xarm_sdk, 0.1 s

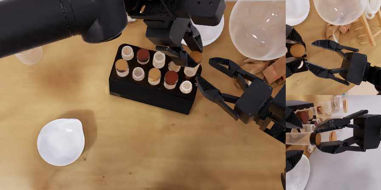R 389 -145 141, 64 75 -17, 76 -64 1, 42. L 414 -111 175, -21 -49 -85, -93 38 1, 28. Camera 149 -4 858, 25 0 -97, 0 -100 0
right.set_servo_cartesian([389.0, -145.4, 141.5, 176.7, -80.1, 53.1])
right.set_gripper_position(382)
left.set_servo_cartesian([413.6, -111.0, 174.7, 179.3, -32.2, -111.8])
left.set_gripper_position(252)

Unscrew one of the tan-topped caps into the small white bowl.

right.set_servo_cartesian([404.3, -126.5, 137.3, 177.7, -80.1, 52.0])
right.set_gripper_position(380)
left.set_servo_cartesian([414.6, -111.0, 176.8, 179.9, -32.1, -113.0])
left.set_gripper_position(0)
